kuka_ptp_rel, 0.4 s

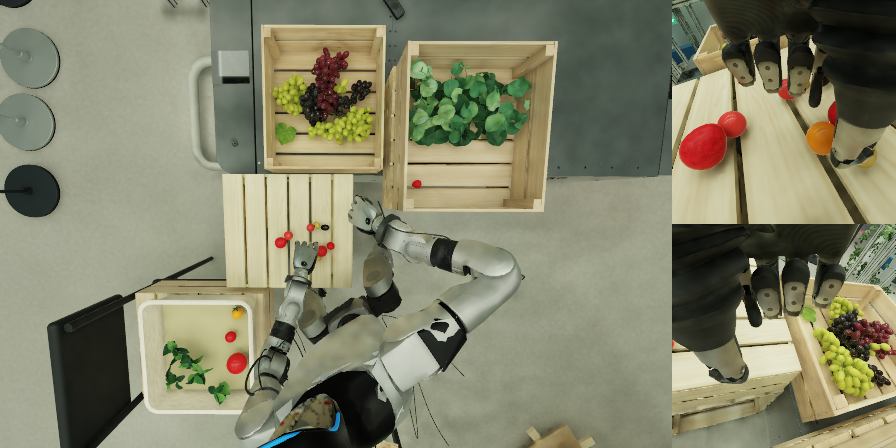R joints -8 -75 51 -23 -56 15 5, 171 -210 274, -18 -4 -98, 84 52 -18, 45, tips -18 63 142, -18 126 146, -20 81 88, -31 82 80, -48 89 77. L joints -17 17 -57 28 86 7 1, 148 3 144, -16 -3 -99, 72 -69 -10, 51, tips 3 61 144, 2 128 144, 11 84 89, 24 88 82, 39 94 78. Camera 252 -172 987, -8 6 -99, -56 -83 0

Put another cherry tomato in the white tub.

R: GRIP(48.0)
L: PTP_REL {A1 -1.97, A2 -3.62, A3 0.07, A4 9.23, A5 -0.35, A6 -0.18, A7 5.12}
L: GRIP(47.3)
